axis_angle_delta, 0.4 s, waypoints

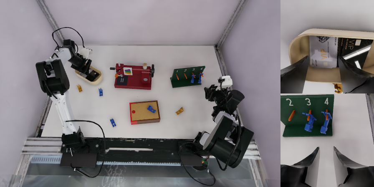R 305 -391 116, 96 13 -25, 14 -99 0, 24. L 482 383 32, 34 -18 -93, -48 -88 -1, 59. Camera -147 -22 874, 48 2 -88, 2 -100 -1

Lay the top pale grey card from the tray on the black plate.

right position: 0.0 0.0 0.0; rotation: -0.12 0.91 -0.39 0.8; gripper: 2.3
left position: -0.5 -0.1 -0.7; rotation: -0.24 0.81 -0.53 0.5; gripper: 5.9
